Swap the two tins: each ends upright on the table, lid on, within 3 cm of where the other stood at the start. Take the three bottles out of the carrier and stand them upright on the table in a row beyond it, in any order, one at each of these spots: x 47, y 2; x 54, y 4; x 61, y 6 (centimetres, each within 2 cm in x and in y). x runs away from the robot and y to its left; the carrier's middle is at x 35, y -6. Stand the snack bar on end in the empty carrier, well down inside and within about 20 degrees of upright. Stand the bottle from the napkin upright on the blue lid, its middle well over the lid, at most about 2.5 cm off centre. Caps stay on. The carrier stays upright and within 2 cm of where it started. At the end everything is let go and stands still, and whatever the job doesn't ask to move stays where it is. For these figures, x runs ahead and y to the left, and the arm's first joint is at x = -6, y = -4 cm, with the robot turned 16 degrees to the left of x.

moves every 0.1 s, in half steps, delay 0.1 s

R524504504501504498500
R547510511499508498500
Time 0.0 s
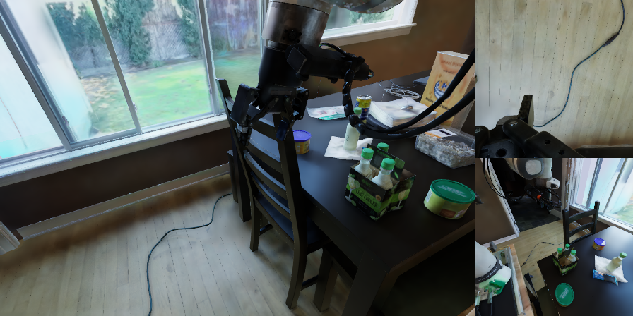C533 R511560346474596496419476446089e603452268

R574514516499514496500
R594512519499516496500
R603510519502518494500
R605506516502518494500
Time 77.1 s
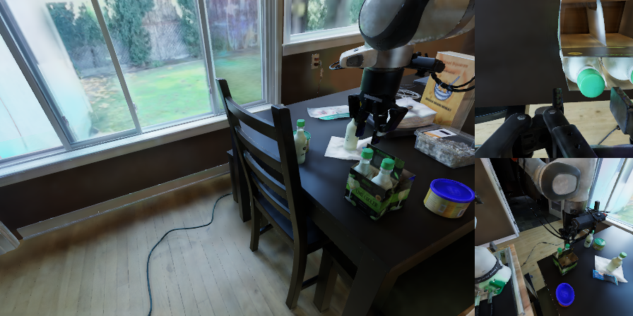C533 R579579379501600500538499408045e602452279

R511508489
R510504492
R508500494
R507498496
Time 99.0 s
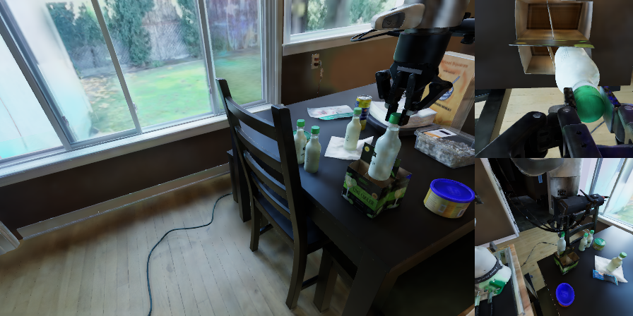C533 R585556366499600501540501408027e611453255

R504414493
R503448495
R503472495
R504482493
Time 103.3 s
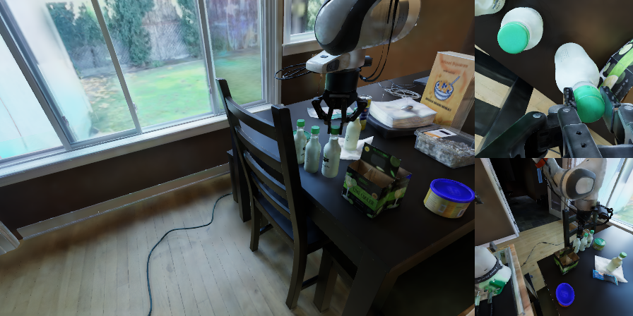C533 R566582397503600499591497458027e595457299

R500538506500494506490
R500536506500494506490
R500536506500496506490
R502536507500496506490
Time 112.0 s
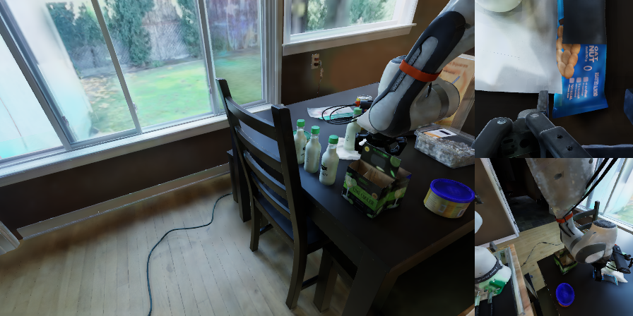C533 R610623417508598520592500461066e605475329

R499522512
R499522510
R501520511
R499516510
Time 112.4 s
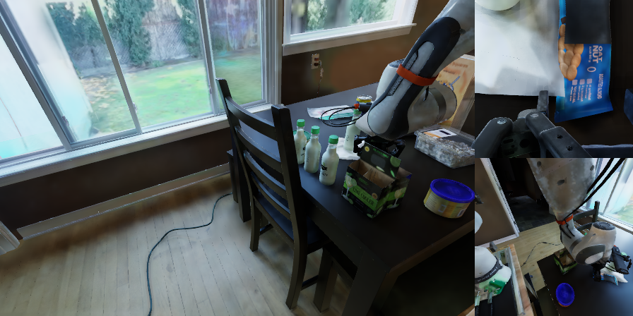C533 R610625417508598520592500461066e605477330

R499512510
R499508510
R499508510
R499506510
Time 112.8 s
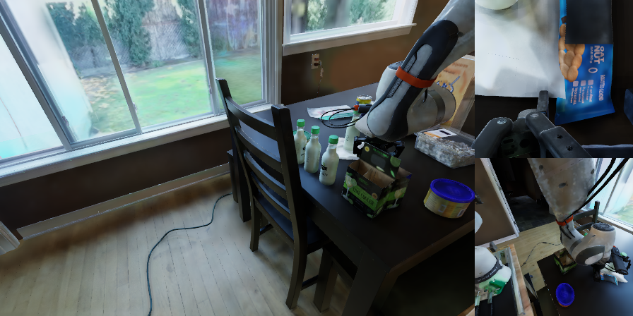C533 R610626417509597521592500461066e604478331

R500508508
R499506504
R501504502
hold
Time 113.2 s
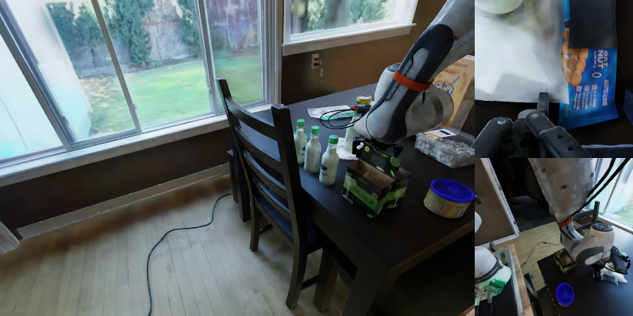C533 R610627418509597522592500461066e603478331

hold
hold
hold
hold
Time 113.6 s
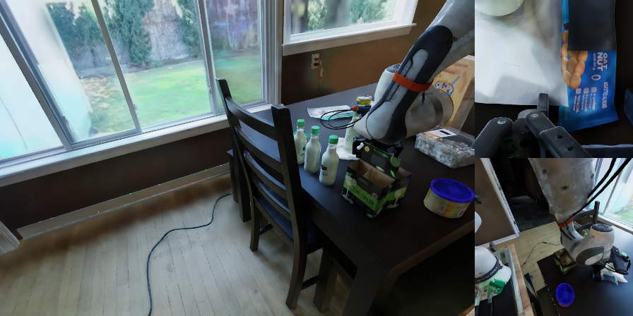C533 R610627419510597522592500461066e603479332

hold
R499498498500500500460
R499498498500500500460
R499498498500500500463
R500502494498500499472
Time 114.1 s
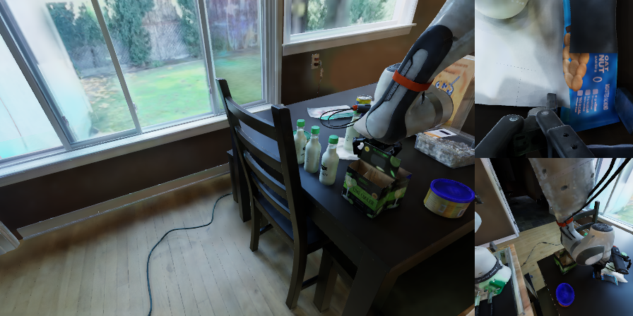C533 R610626419510597523592500461044e603478332

R499500489498500499482
R499500489498500499486
R499500489498500499487
R499500489498500499487
R499500489
R499500489
R499500489
R499500489
R499500489
R498500491
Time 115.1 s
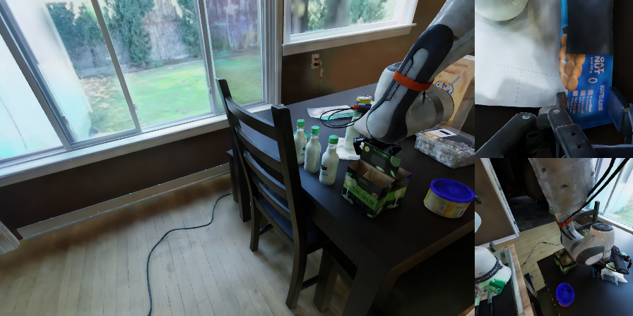C533 R610626419510597523592500461039e603478331

R500500494
hold
hold
hold
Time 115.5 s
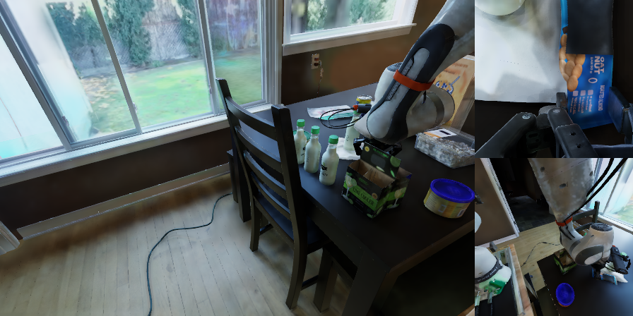C533 R610626418510597522592500461039e603477330

hold
R501474498497502503490
R501448498497504505490
R498426499490512516490
R498408506486520529490
R499398510482524537490
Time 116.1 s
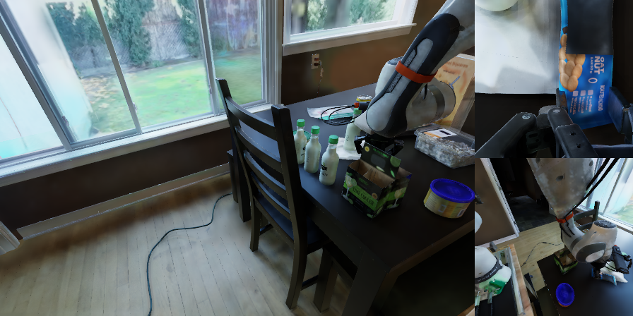C533 R610622416508598517590500457039e605475328

R504396516481524540490
R501400519482522543490e573478460
R494406521482522543490e568488469
R492410523482524545490
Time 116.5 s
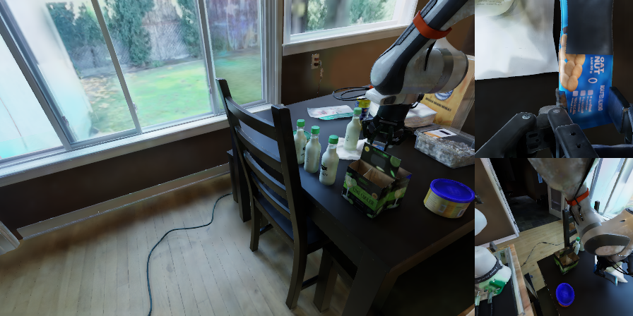C533 R610607414490599503581510442039e615469320

R492410523482524545490
R489408526484524545490
R486406527484524545490
R486404527485526548490
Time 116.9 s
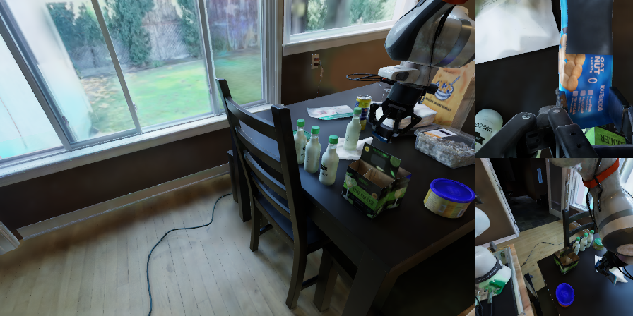C533 R609596413471595493568516429039e621468317

R486404527485526548490e552512493
R487404525485528548490e553512494
R487406525483530547490
R484408527483532547490
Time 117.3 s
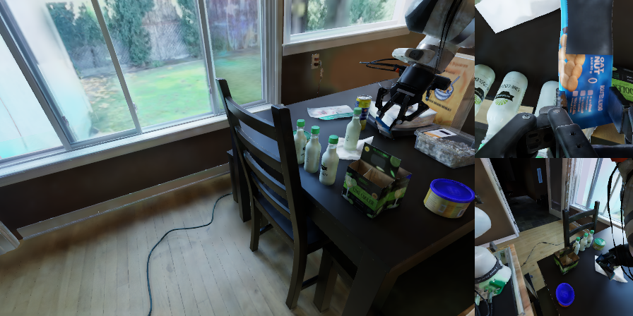C533 R607584411451586487554519418039e625468315

R482410528483532547490
R476412527483532547490
R475412522483532547490
R469420514483532547490
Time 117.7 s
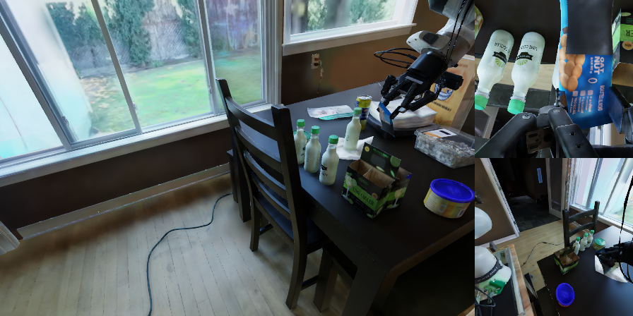C533 R603573409433573486537516409039e629468314

R465426507483534547490
R460440495484534545490
R459454483484534545490
R466466466484534543490
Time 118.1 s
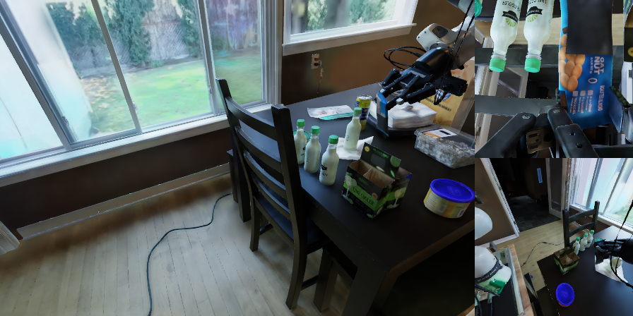C533 R597566406417555488520510403039e631468312

R473470455482534543490
R484474446483534539490
R493476442486534536490
R503480436494526523490
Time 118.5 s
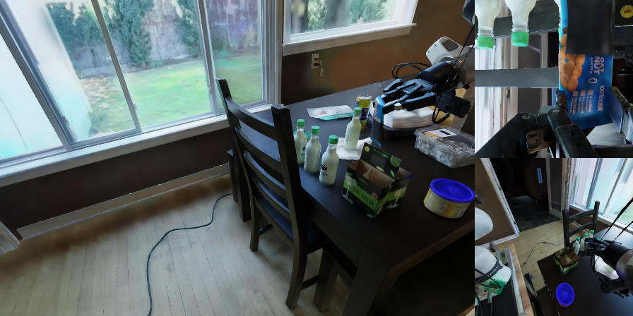C533 R592566396407536494506499400039e632466308

R508484432503518513490
R510482455509512505490
R512482462513510499490
R515482469515508500490
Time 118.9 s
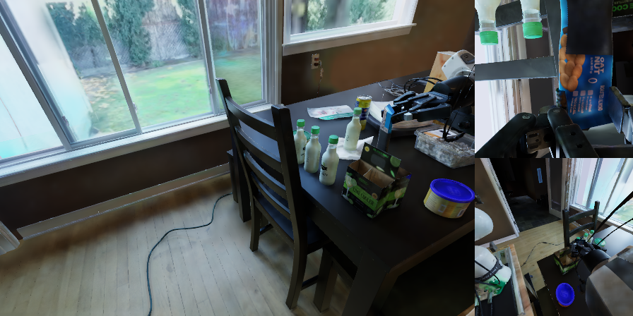C533 R592567384405531497501493400039e631463304

R519484470515506500490
R520486480515508500490
R521486485515508500490
R521486491516506500490
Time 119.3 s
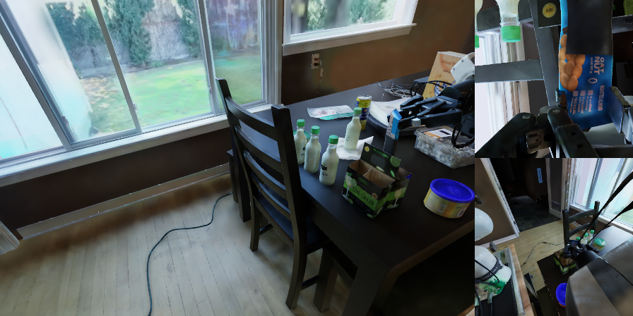C533 R592567377405531497501493400039e629461300

R520486495516506500490
R519486497516506500490
R519486499515506500490
R519486499515506500490
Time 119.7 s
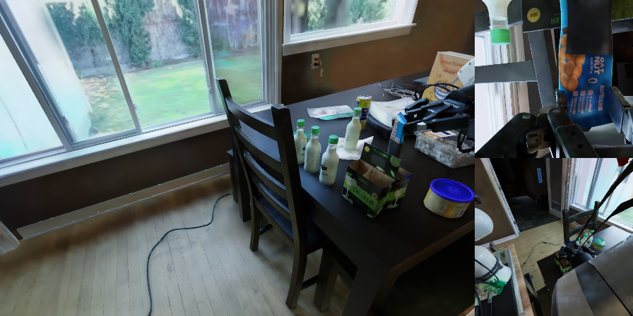C533 R592568374405531498500493400039e628460299

R520486501515506500490
R520484503515504500490
R520484510515504500490
R519484515515504498490
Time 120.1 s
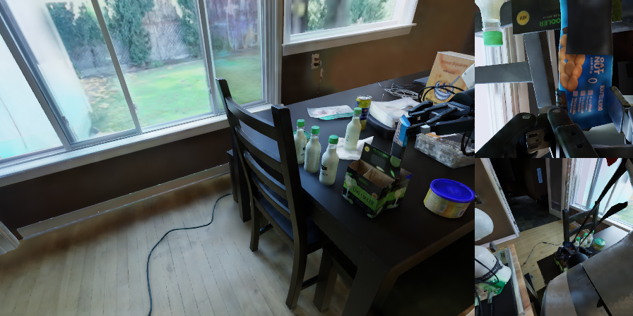C533 R593568372405530498500493400039e627459298

R518484517515504498490
R518484517515504498490
R518484517515504500490
R514486516513504499490
